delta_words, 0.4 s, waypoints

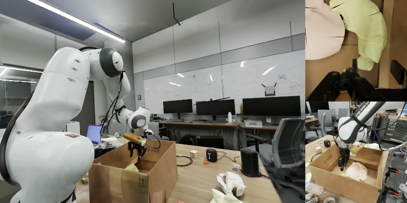R -143 351 860, -25 96 9, -90 -27 35, 55. Camera 538, 0 -3 100, 100 6 0

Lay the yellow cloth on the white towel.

R down 11 away 5 tipright 1 open 1
